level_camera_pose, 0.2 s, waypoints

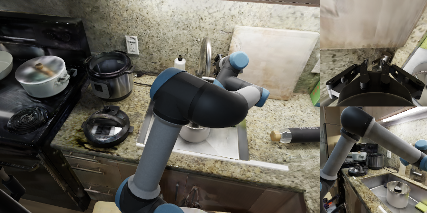R 298 701 959, -10 69 72, 8 73 -68, 39. Camera 849, 0 72 69, 100 1 0
R574675490490569572508573432039

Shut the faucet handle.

R574675491490568572508573432039
